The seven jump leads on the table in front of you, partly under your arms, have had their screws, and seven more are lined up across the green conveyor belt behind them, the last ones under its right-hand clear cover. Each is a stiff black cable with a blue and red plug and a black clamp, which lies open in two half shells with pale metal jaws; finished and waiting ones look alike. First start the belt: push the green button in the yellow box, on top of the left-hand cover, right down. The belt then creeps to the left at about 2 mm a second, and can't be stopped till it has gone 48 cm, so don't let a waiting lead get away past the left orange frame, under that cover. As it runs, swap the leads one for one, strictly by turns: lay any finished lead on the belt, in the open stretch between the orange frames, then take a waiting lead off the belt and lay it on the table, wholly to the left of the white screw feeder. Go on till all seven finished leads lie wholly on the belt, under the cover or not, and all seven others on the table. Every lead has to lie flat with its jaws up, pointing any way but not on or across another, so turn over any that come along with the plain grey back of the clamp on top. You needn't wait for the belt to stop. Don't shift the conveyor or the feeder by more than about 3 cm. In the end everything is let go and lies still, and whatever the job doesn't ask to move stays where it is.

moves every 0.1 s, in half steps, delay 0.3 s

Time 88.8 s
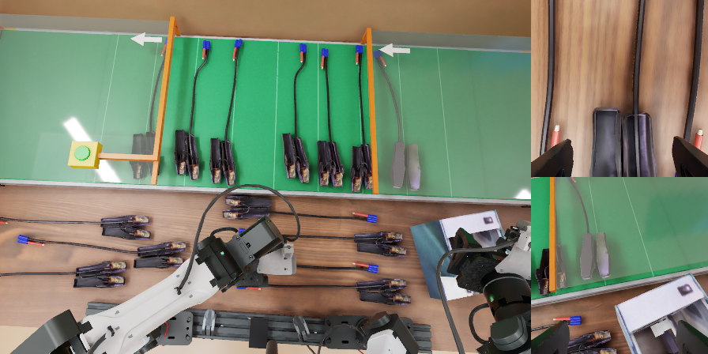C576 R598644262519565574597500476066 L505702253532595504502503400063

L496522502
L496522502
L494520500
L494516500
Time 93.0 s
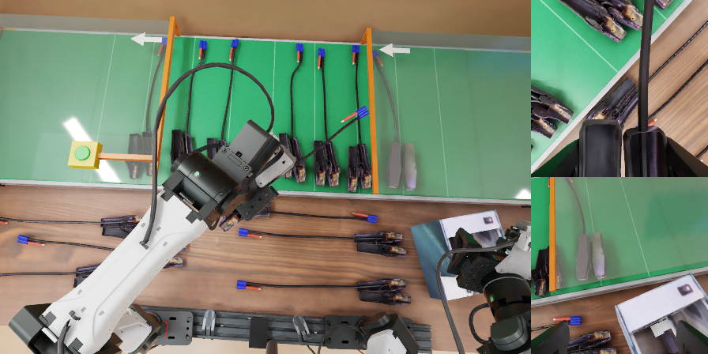C576 R598644262519565574597500476066 L501663290521595522571501430050

L488522567506454500490
L486524565506454500490
L489528573508452499490
L490520567508458499490
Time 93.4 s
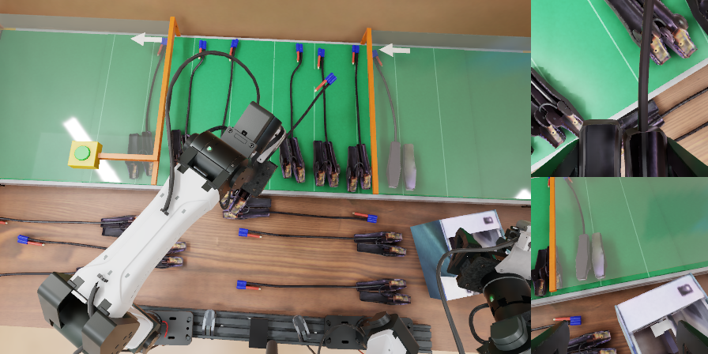C576 R598644262519565574597500476066 L499672301514596525586501449050

L486526567506456502490
L489526575508452499490
L490516569510458499490
L486528565508458501490
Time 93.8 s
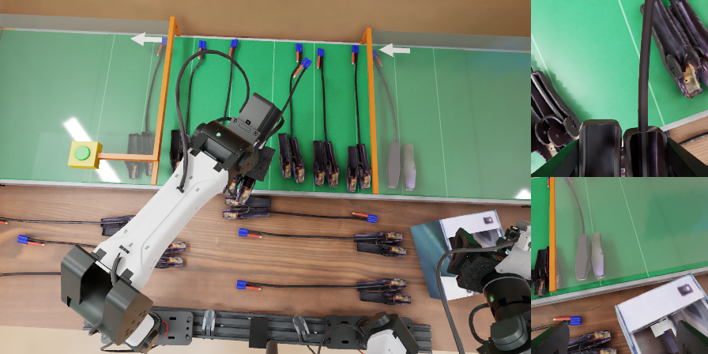C576 R598644262519565574597500476066 L498679308508596526594501465050

L488532569510458501490
L490532569510458501490
L485538553508466501490
L489532543508474501490
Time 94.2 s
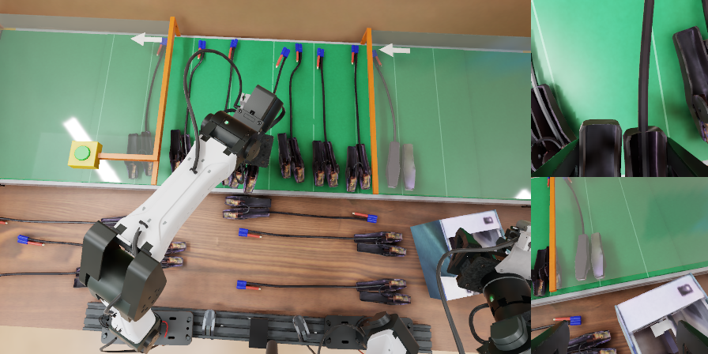C576 R598644262519565574597500476066 L498686317504596528598501482050

L490528535508480501490
L488528525504482504490
L487528517504486504490
L485526513504488504490
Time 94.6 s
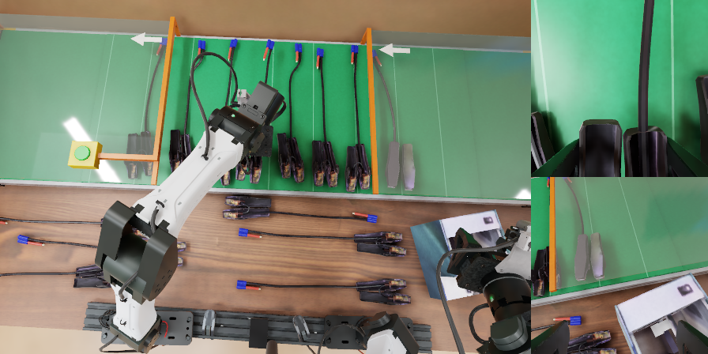C576 R598644262519565574597500476066 L498693323501596529600501493050

L483524509502490506490
L482526507500490506490
L484524507502490506490
L484526507502492506490
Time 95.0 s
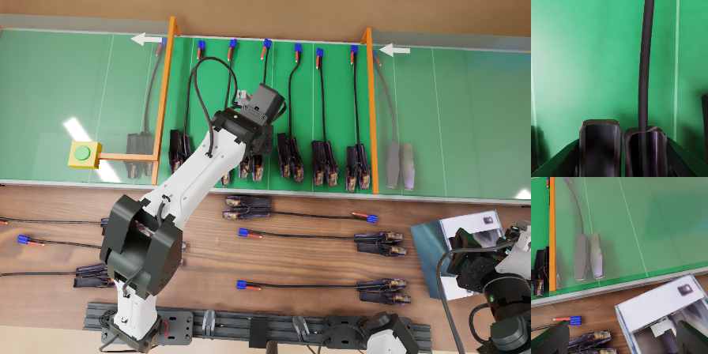C576 R598644262519565574597500476066 L498696324501595530600500496050

L482524505500492506490
L484520505500492506490
L484514507500492506490
L484510507502492506490
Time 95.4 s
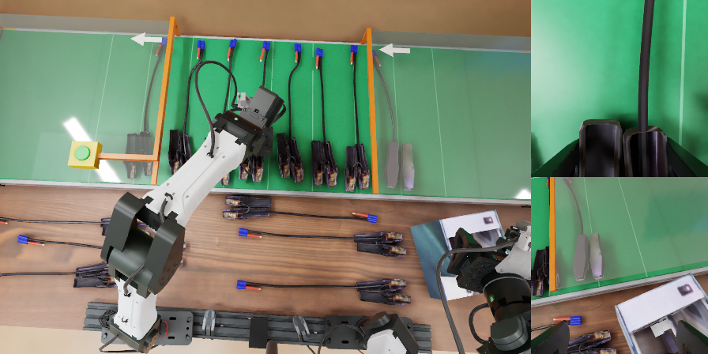C576 R598644262519565574597500476066 L498699324501595531600500496050

L484508507502492506490
L484508507502492506490
L484506507502492506490
L486508507502494504490
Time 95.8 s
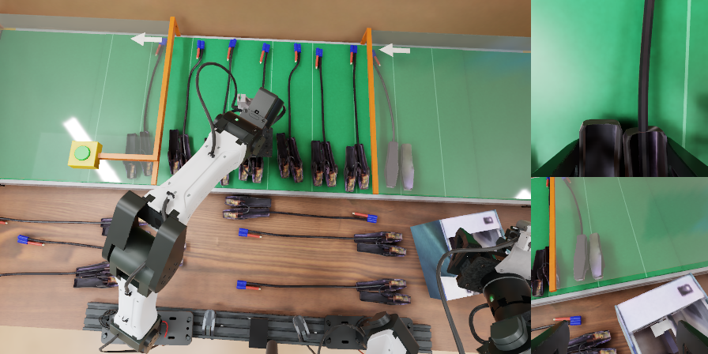C576 R598644262519565574597500476066 L498700324501595530600500496050

L490506505
L496502500
L500500500
hold
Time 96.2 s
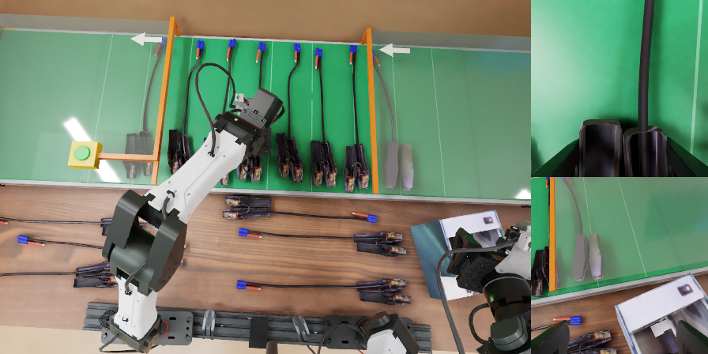C576 R598644262519565574597500476066 L496701325498595531600502499050

hold
hold
L504494502500500500516
L506490506502500498516
L509472511506500496512
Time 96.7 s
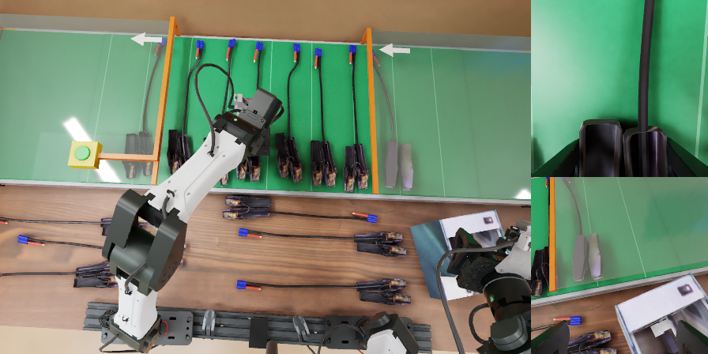C576 R598644262519565574597500476066 L496701325498595531600503500049

L511456515508500496500
L513430515510500493500
L511406515512500493500
L515404509504500494500
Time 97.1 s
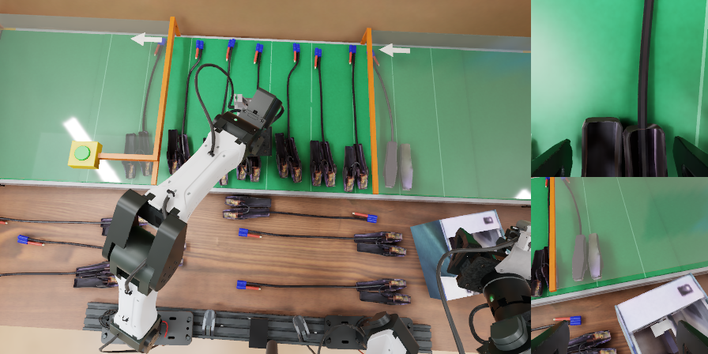C576 R598644262519565574597500476066 L496701325498595531600502500064

L516404505498500496500
L544402505494494494500
L568420502486488493500
L590464500494484492500
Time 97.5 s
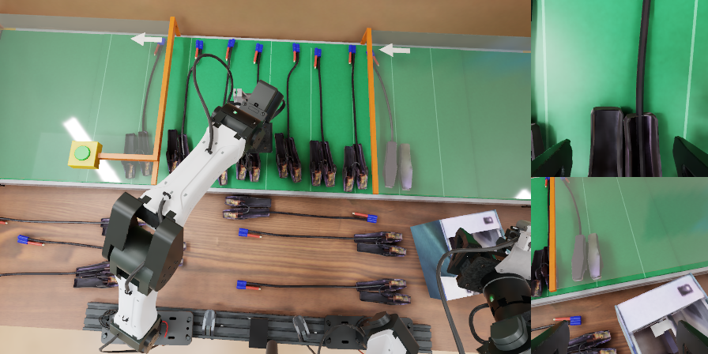C576 R598644262519565574597500476066 L495691325496596529600504501064

L600496498503484490500
L588506490507486492500
L554498493506488496500
L532500498510490497500
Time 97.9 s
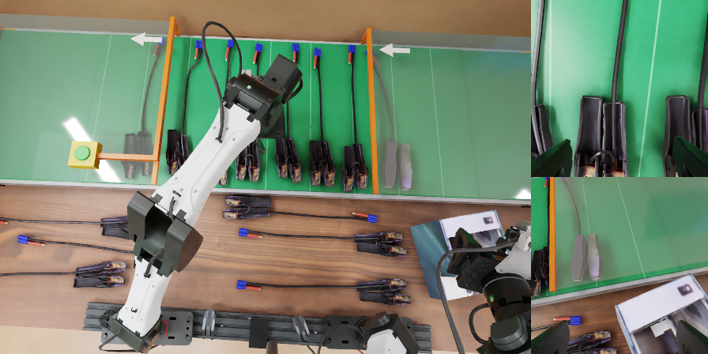C576 R598644262519565574597500476066 L505684326495597524600504507064

L522504501514490499500
L520512497514494501500
L515504489508498501500
L511486491508500499500
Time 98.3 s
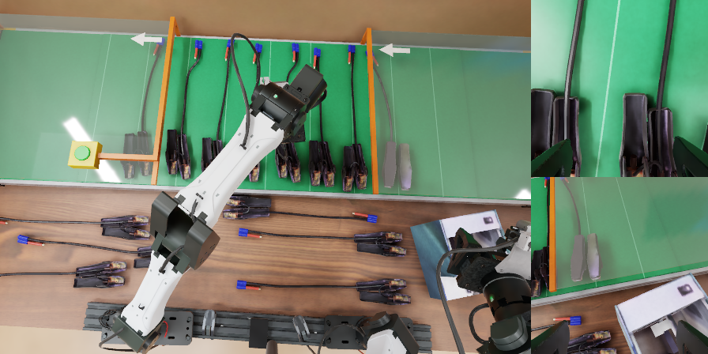C576 R598644262519565574597500476066 L512687327495596527599502513064

L508478498508500498500
L506482496508500498500
L508478496508500496500
L508474494506502496500
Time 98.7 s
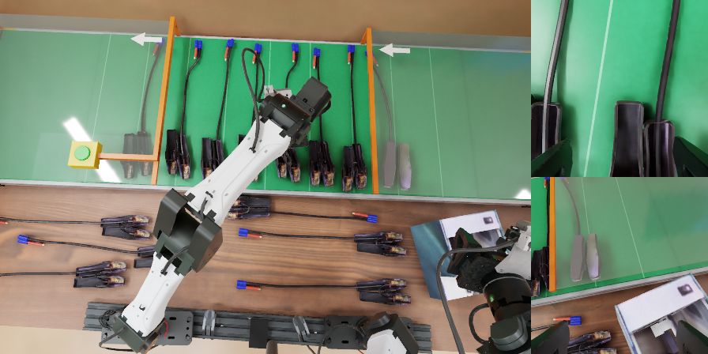C576 R598644262519565574597500476066 L513693326492596528599505515064

L510468495508502496500
L512462497508502494500
L510460495508502496500
L512456497508502494500
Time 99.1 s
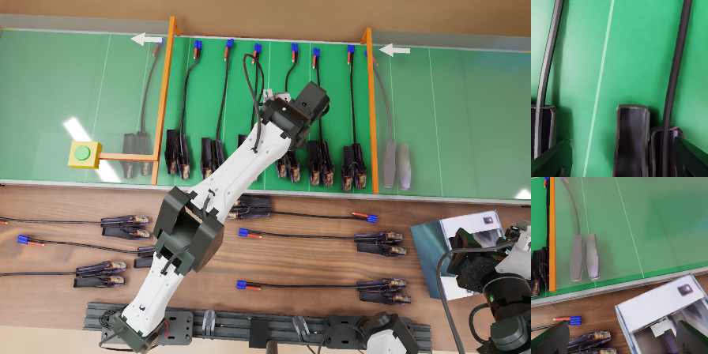C576 R598644262519565574597500476066 L513697326491596528599505515064

L512458497508502494500
L512458497508502494500
L512456497508502494500
L510460497506502496500
L508470498504502496500
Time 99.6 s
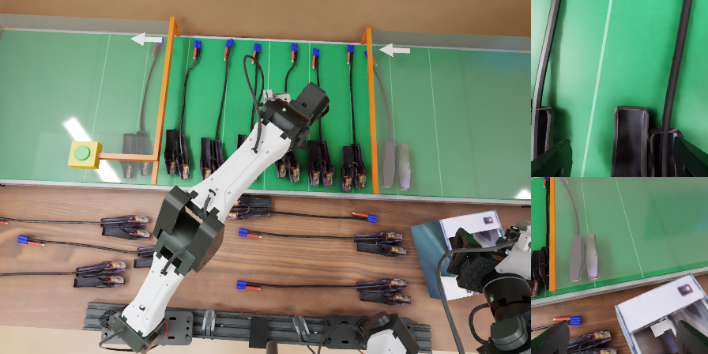C576 R598644262519565574597500476066 L513697326491596528599505515064

L504486500
L500494500
hold
hold
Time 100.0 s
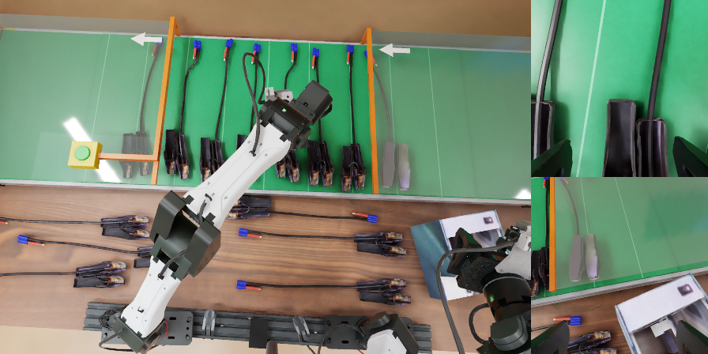C576 R598644262519565574597500476066 L514692325493595531599502515064

hold
L502496502
L502496502
hold
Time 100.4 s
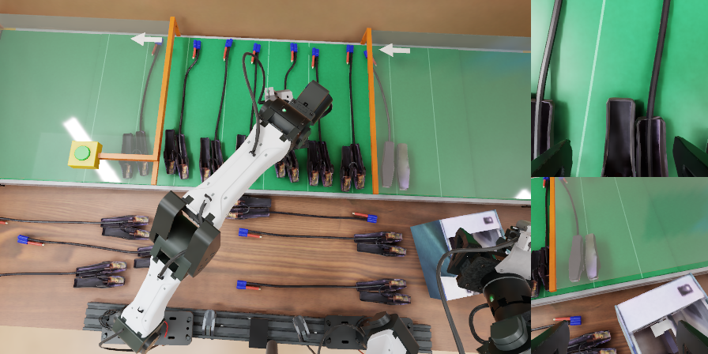C576 R598644262519565574597500476066 L514692325493595530599503515064

hold
hold
L504516500
L506530500
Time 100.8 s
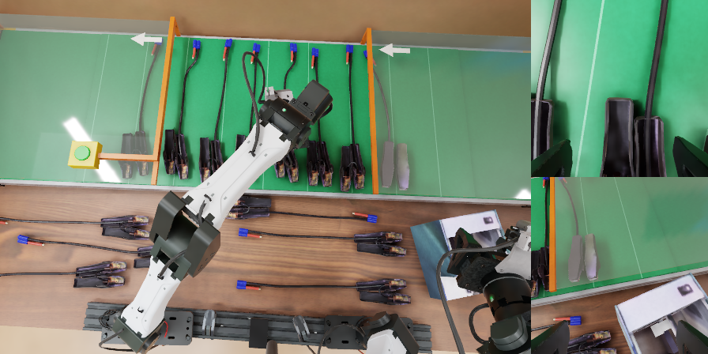C576 R598644262519565574597500476066 L514692325493595531599502515064

L504532498
L499544490
L499546490
L499544490
L499542490
L497546488496500504500
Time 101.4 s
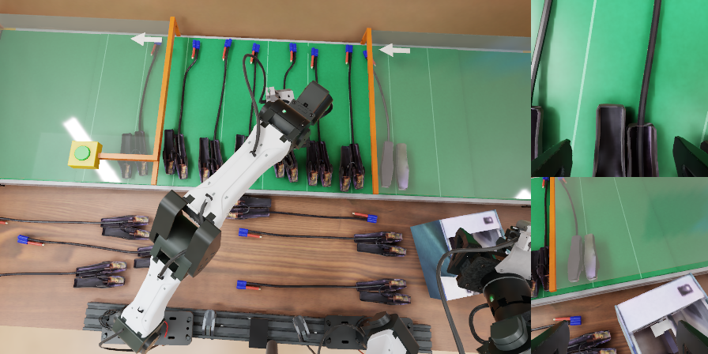C576 R598644262519565574597500476066 L515694326495594532599501515064

L497546488496500504500
L495544486494500504500
L497536488496500504500
L497534490
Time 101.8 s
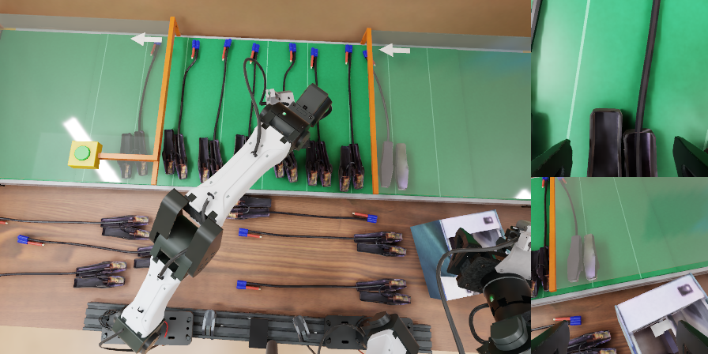C576 R598644262519565574597500476066 L515697327495594533599500515064

L497532490496500504500
L497530488496500504500
L497530490496500504500
L495530488494500504500
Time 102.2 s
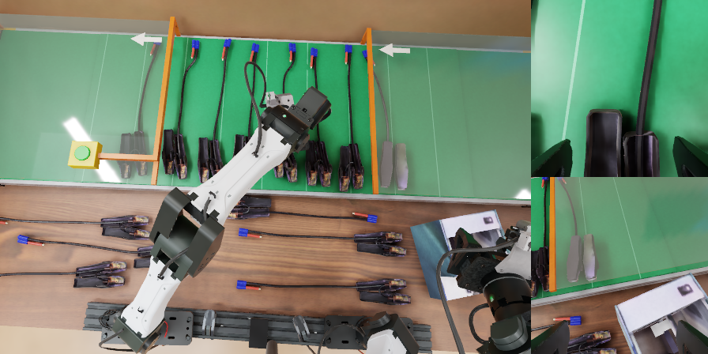C576 R598644262519565574597500476066 L515698326495594533599500515064

L495528490494500504500
L495528490496500504500
L495528490
L498522492
L500510498
L500508500
L498508500
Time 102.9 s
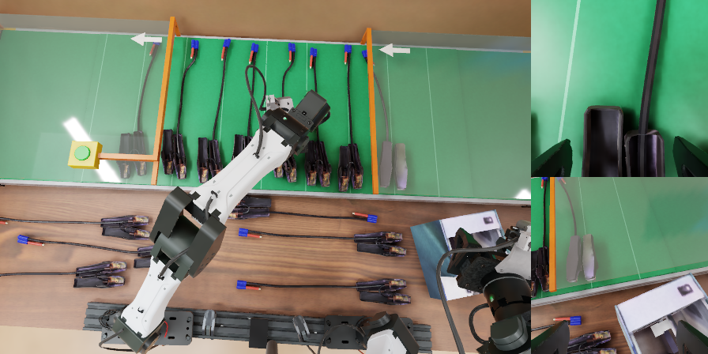C576 R598644262519565574597500476066 L515701325494595531599502514064

L498508500
L498508500
L498506500
L498506500
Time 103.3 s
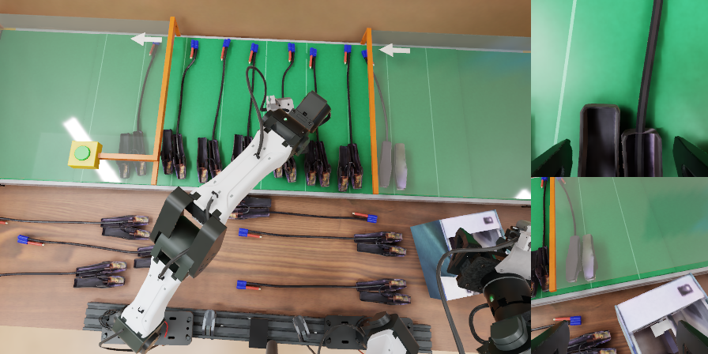C576 R598644262519565574597500476066 L515701325494595532599501514064

L498506500
L498506500
L498506500
L498504500
L500506500
L500504500
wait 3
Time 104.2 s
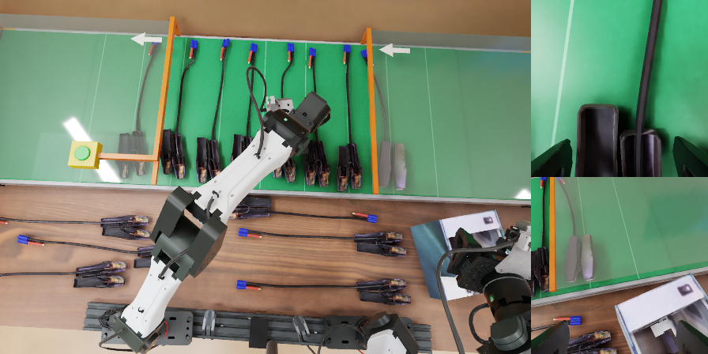C576 R598644262519565574597500476066 L515702325493595531599502514064

hold
L500496500500500500466
L498496500500500500466
L502492504500500498484
L504488506502500496484
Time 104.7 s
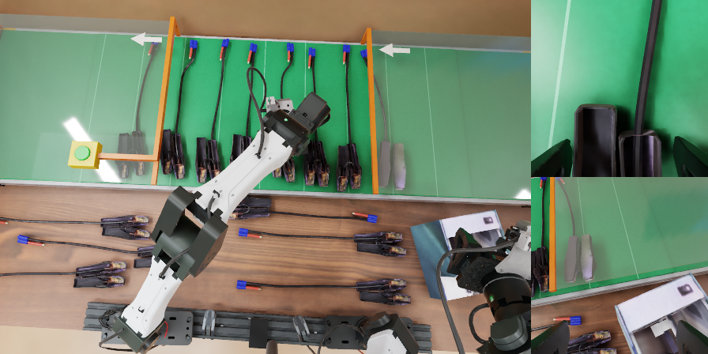C576 R598644262519565574597500476066 L515702325493595531599503515047

L509468509504500494484
L513452513507500492490
L513422513509500491490
L511400509509502489490
L499400488510510493490
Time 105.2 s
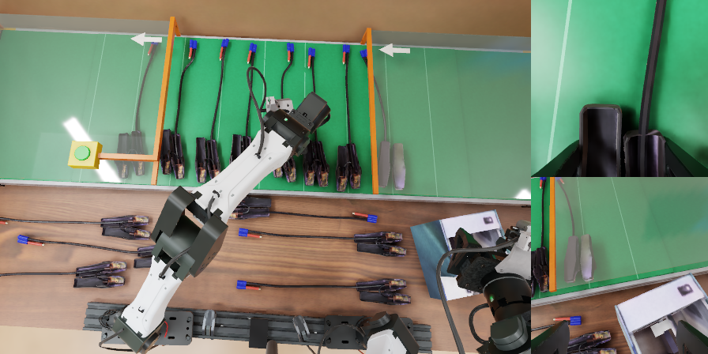C576 R598644262519565574597500476066 L515701325493595532599503515047

L488408469512520495490
L476422443514536497490
L476434435518546495490
L471438426516554497490
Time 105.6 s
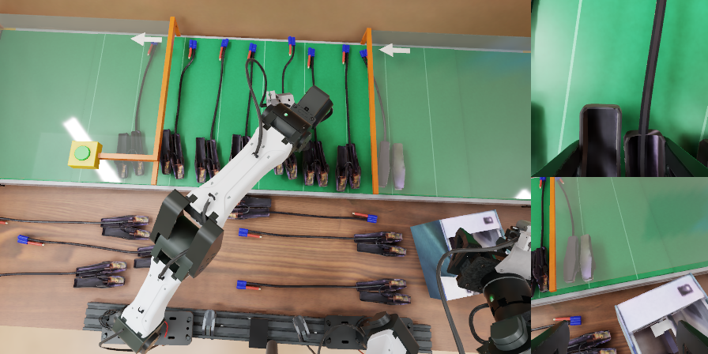C576 R598644262519565574597500476066 L514695323493595531599504513047

L471440422512558499490
L475434421510560499490
L479428423510560497490
L491438446508546496490
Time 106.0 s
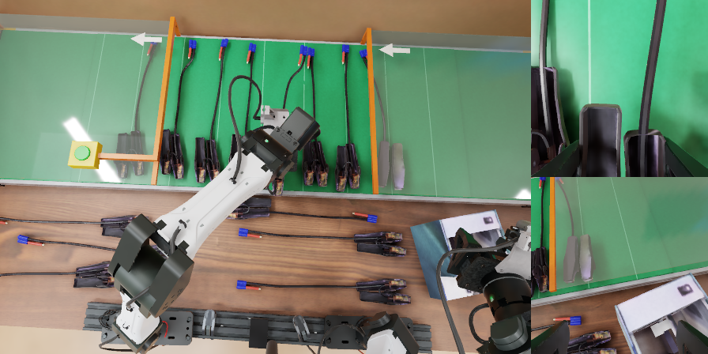C576 R598644262519565574597500476066 L508690312500593538600503491047

L491442446508548494490
L486450437506552494490
L489458447504542494490
L491456446505544492490
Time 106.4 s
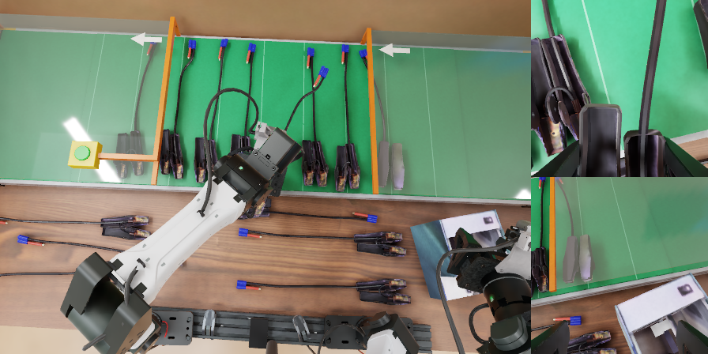C576 R598644262519565574597500476066 L504684302508592539595505469047

L486464437503550492490
L477474421502556494490
L479474419503560492490
L479486417502562494490
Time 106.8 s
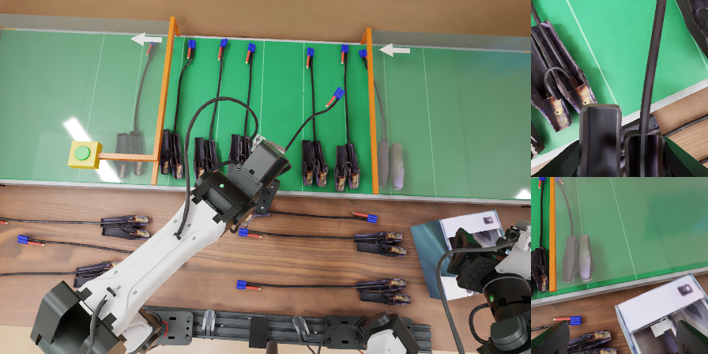C576 R598644262519565574597500476066 L500682292515592535586505450047

L479498415500564494490
L477508415500562496490
L475516415498562496490
L484506441500546494490
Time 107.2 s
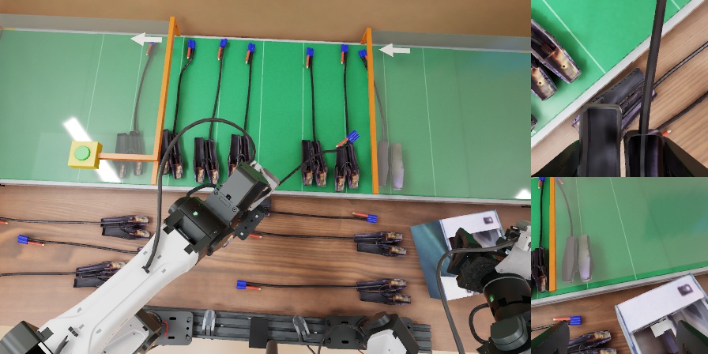C576 R598644262519565574597500476066 L495682280524593529569505428047

L487512445500544494490
L482522441500544496490
L485520447500540496490
L491528452500538496490
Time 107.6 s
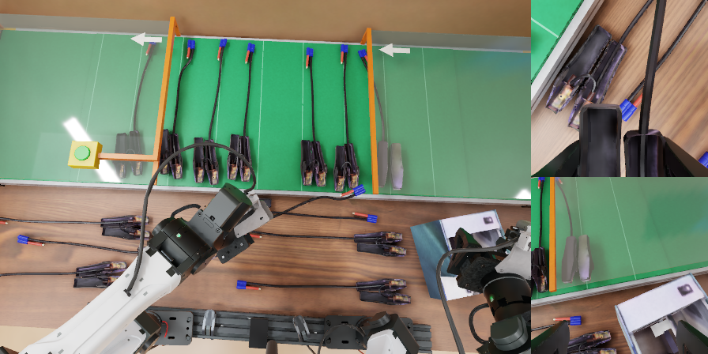C576 R598644262519565574597500476066 L491687269528594520550504414047

L493540454500536496490
L491552450498536496490
L498532462500530494490
L506528474501524492490
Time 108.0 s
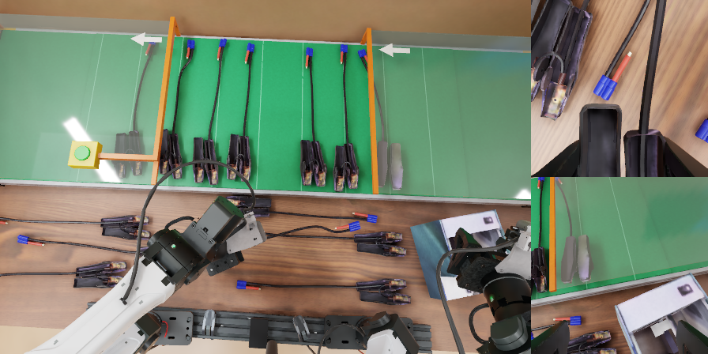C576 R598644262519565574597500476066 L487694261527595514535504407047

L511528483501518490490
L507534482499514492490
L505532480496512494490
L507526484496510494490
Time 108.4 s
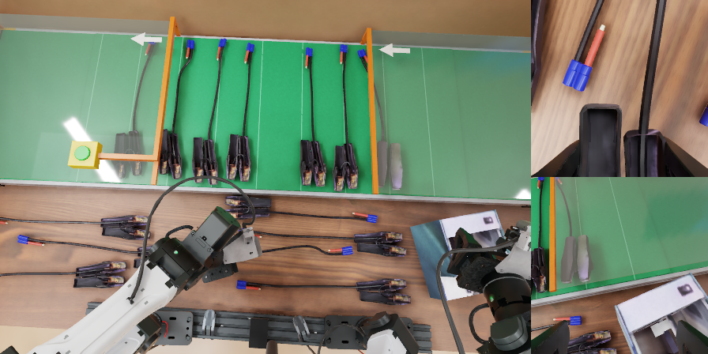C576 R598644262519565574597500476066 L485702258527596512526505404047

L509520487498510492490
L509516487498508492490
L509516487498508492490
L509514487498508492490
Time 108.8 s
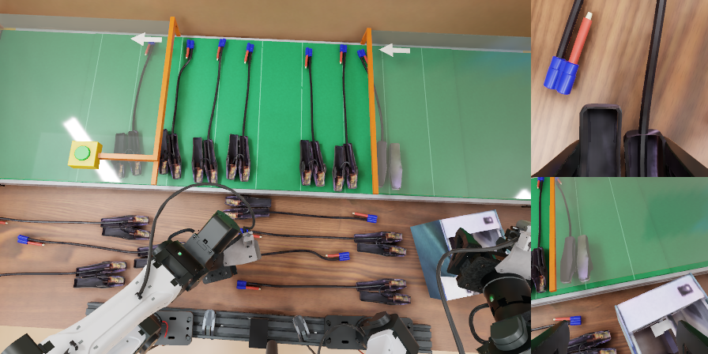C576 R598644262519565574597500476066 L485708257526596511524505403047

L507514488496506494490
L505516486496506494490
L503512486496506496490
L501506486496506496490
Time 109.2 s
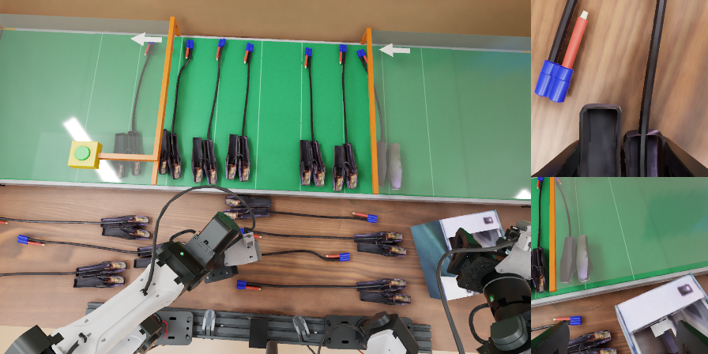C576 R598644262519565574597500476066 L486710257528595511523505403047

L501504486496506496490
L501504486498506496490
L501504486498506496490
L501504486496506496490
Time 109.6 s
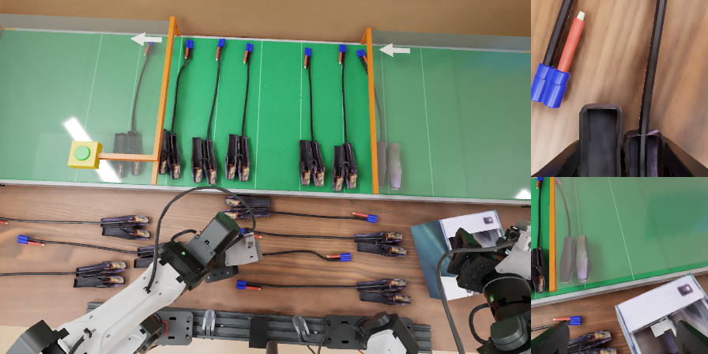C576 R598644262519565574597500476066 L486711257528595511523504403047

L501502488496506498490
L503498492498506498490
L504498494
L502498496
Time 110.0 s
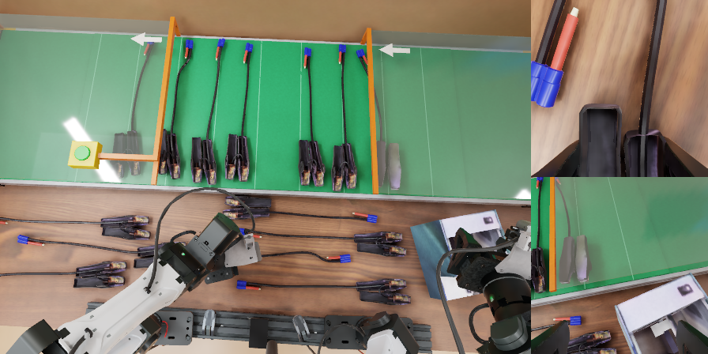C576 R598644262519565574597500476066 L486712256529595510522503403047

L502498498
hold
hold
hold
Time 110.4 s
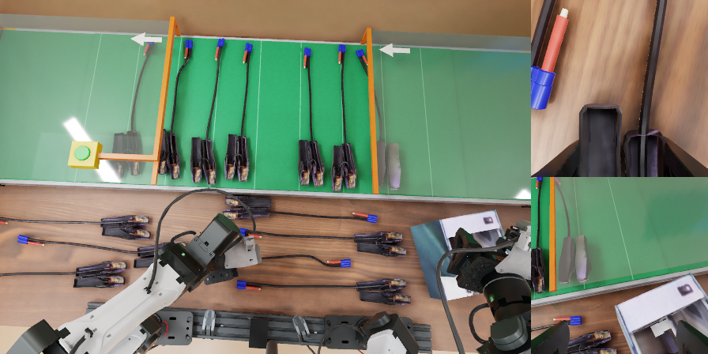C576 R598644262519565574597500476066 L486712256529595509520503402047

L506490506502498496518
L511482511504498494518
L515468517507498492513
L518456525511498491500
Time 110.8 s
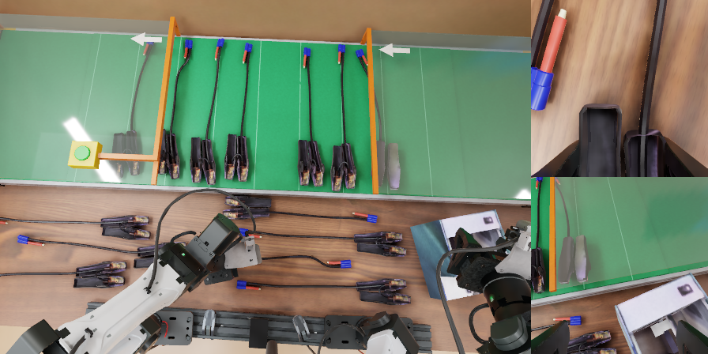C576 R598644262519565574597500476066 L486712255530595508520503402051

L518440527512498493500
L518426527512498493500
L531416518510498495500
L545410509508500498500
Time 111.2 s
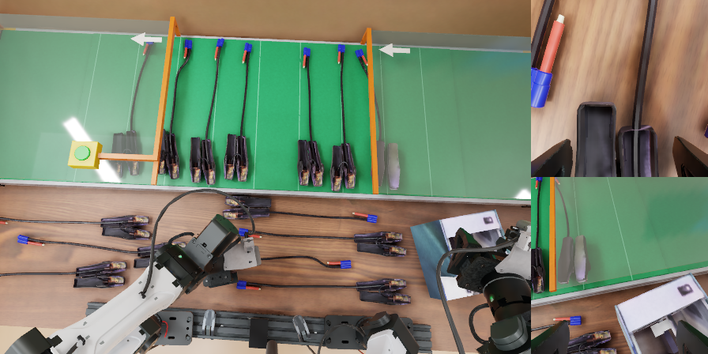C576 R598644262519565574597500476066 L486708255531595508520502402064

L564422502506500502462
L574436499506498504462
L568454500504496504482
L568444498504494504500
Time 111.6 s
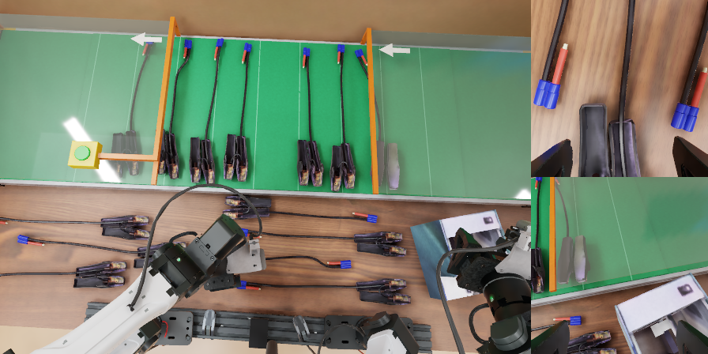C576 R598644262519565574597500476066 L491697252531595506514501401044

L574424495504496502500
L588426498508496496500
L590442498509496491500
L576462497508496494500
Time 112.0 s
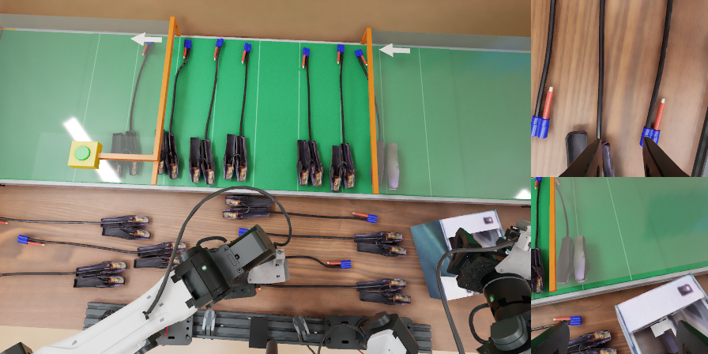C576 R598644262519565574597500476066 L502689247528596502509499400027

L572490495505496492500
L576512497505496490500
L578526497507496488500
L578534493505498486500
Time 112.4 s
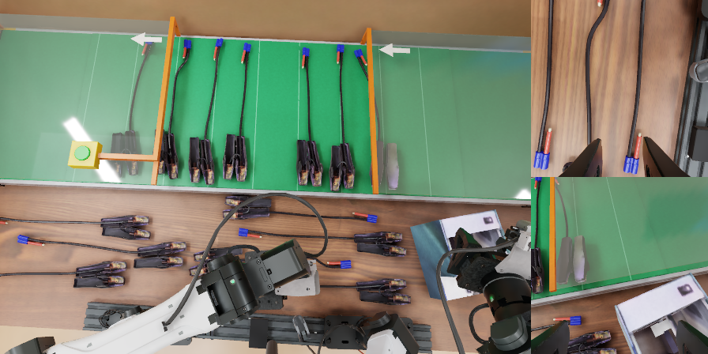C576 R598644262519565574597500476066 L515682243533594502505500400027

L574538491505498484500
L563546490503498488500
L536538494
L530538498500496496500
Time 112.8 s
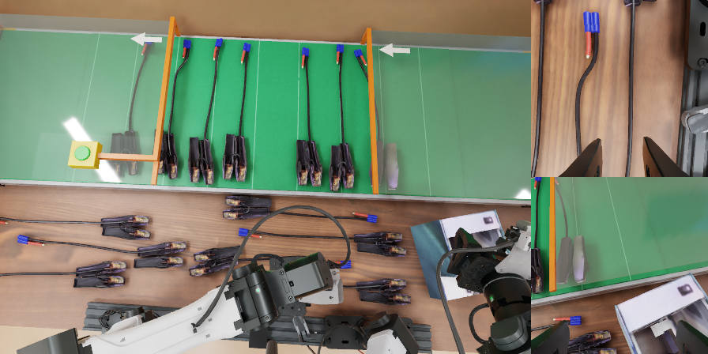C576 R598644262519565574597500476066 L529686240544590502502502400027

L530536500502496494500
L530540498502498494500
L522538497
L514532501
